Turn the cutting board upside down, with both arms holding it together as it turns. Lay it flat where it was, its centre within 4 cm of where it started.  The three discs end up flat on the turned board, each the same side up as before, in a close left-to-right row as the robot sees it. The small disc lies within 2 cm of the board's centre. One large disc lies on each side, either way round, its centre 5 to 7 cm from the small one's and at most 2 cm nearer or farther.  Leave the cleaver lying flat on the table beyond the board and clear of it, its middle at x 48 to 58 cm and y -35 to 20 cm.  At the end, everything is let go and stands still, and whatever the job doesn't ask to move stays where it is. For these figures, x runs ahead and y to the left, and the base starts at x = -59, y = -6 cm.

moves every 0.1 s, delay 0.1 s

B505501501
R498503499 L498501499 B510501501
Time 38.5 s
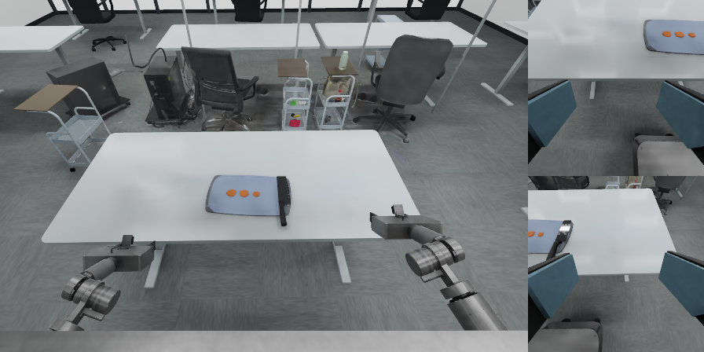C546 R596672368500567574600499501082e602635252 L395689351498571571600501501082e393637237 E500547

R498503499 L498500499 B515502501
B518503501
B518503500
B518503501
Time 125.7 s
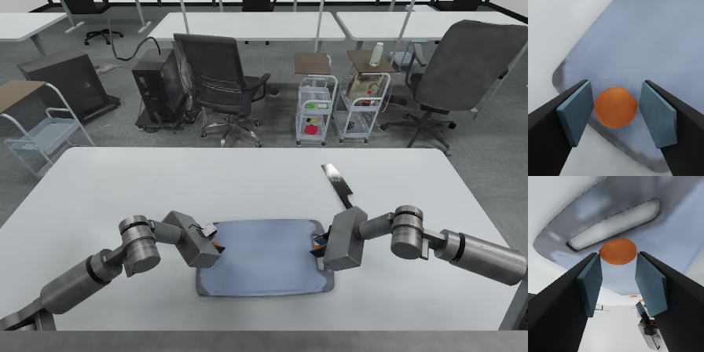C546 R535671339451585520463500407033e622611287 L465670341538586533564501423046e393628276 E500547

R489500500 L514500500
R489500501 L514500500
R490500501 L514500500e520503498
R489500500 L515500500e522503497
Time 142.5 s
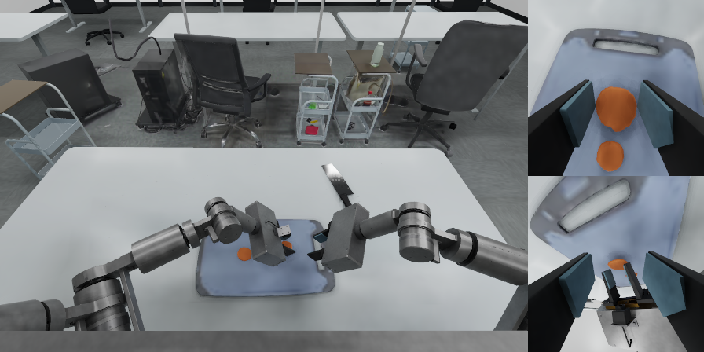C546 R533661334451585520463500407048e623610287 L517673341560579512518501402043e425614291 E500547

L500510500
L500509500
L500508499
L500508499
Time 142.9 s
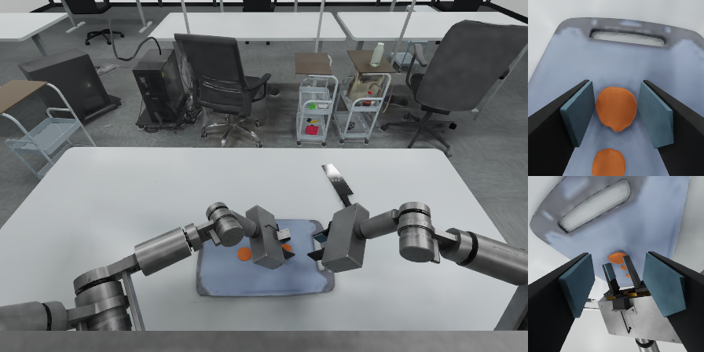C546 R533661334451585520463500407048e623610287 L517676341560579512518501402043e426615290 E500547

L500505500500500501516
L500502500500500501516
L500500500500500500506
hold
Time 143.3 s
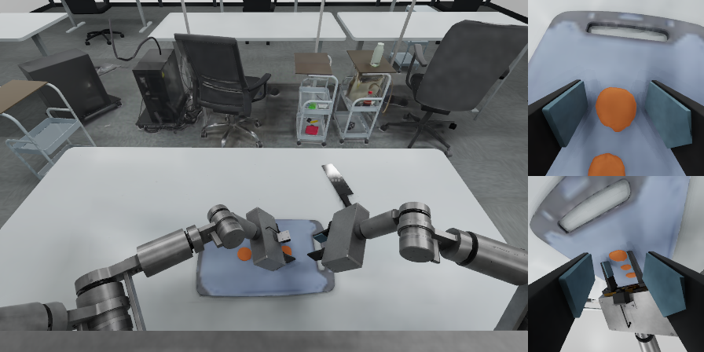C546 R533661334451585520463500407048e623610287 L517678341560579512518501402058e426615290 E500547

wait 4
L499495500
L499489500
L499487500
L499487500
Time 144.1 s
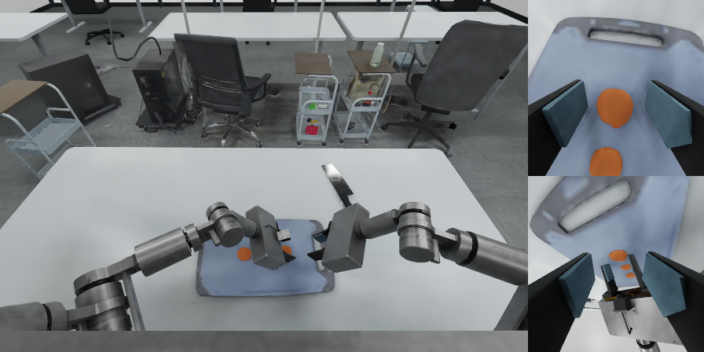C546 R533661334451585520463500407048e623610287 L517675340560579511518500402058e426615290 E500547

L498488500
L496488500
L494489499
L493489499
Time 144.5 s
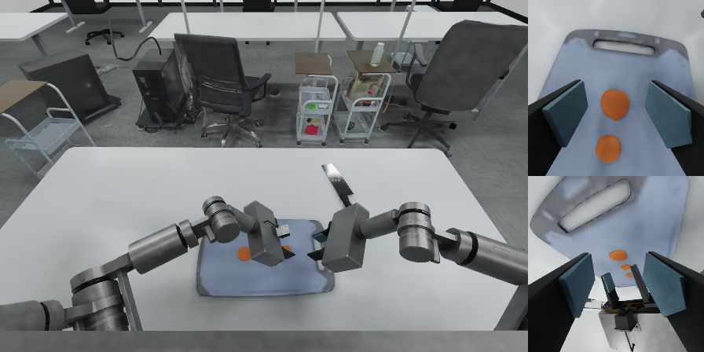C546 R533661334451585520463500407048e623610287 L516669340560579511518501402058e424615291 E500547

L492489499
L492490499
L493490499
L493489499
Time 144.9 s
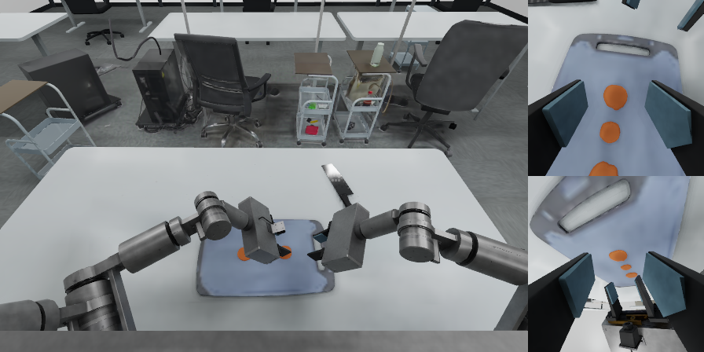C546 R533661334451585520463500407048e623610287 L512664339560579511518501402058e420616291 E500547

L493490500
L493491500
L492490499
L492490499
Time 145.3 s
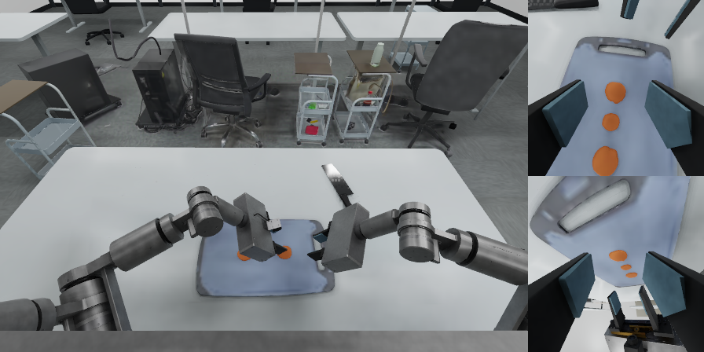C546 R533661334451585520463500407048e623610287 L509659339560579511518501402058e417616292 E500547

L494492499
L498497500
hold
hold
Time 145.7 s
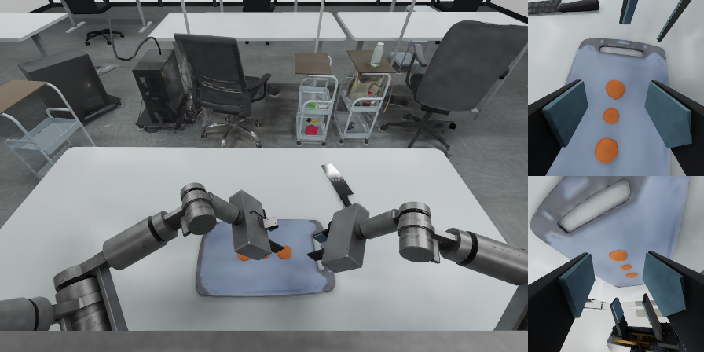C546 R533661334451585520463500407048e623610288 L507657338560579511518501402058e416616292 E500547

hold
hold
hold
hold
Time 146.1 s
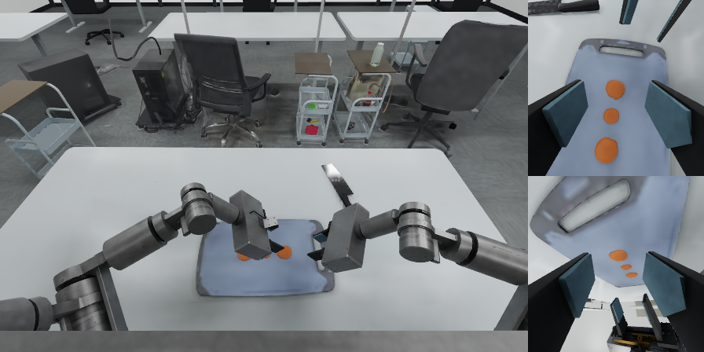C546 R533661334451585520463500407048e623610288 L507657338560579511518501402058e416616292 E500547

hold
hold
hold
hold
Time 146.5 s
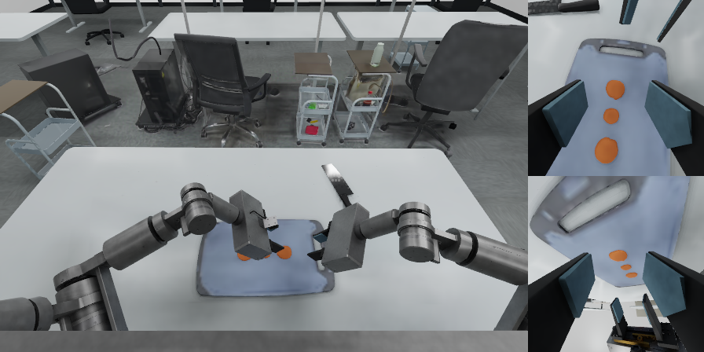C546 R533661334451585520463500407048e623610288 L507657338560579511518501402058e416616292 E500547

hold
hold
hold
hold
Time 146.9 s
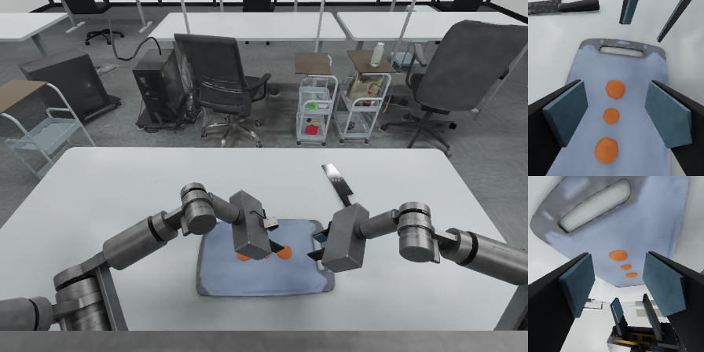C546 R533661334451585520463500407048e623610288 L507657338560579511518501402058e416616292 E500547

done
